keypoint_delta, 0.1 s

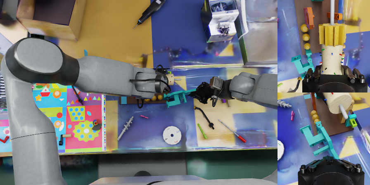R 233 1072 278, -46 88 11, 23 0 97, 0. L 120 983 325, 32 89 32, -2 -33 94, 50. Camera 1135, 0 96 26, 100 0 0

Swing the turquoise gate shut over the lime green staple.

R500500500500500500500500500 L500522499501513462499485542
